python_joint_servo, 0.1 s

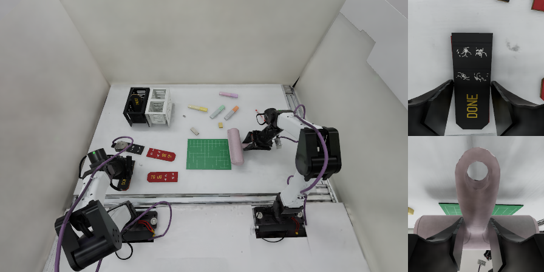R joints 0 104 66 -53 -20 90, 309 -210 57, -1 34 -94, -100 -1 0, 29. L joints 23 63 25 -22 16 26, 216 367 26, 55 -6 -83, -10 -100 0, 49. Camera -110 19 852, 52 -3 -85, -4 -100 0
right.servo_j([-0.001, 1.807, 1.155, -0.932, -0.345, 1.567])
right.gripper.move(0.029)
left.servo_j([0.401, 1.098, 0.433, -0.387, 0.278, 0.455])
left.gripper.move(0.049)

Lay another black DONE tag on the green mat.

right.gripper.move(0.000)
left.servo_j([0.402, 1.077, 0.456, -0.429, 0.278, 0.456])
left.gripper.move(0.040)
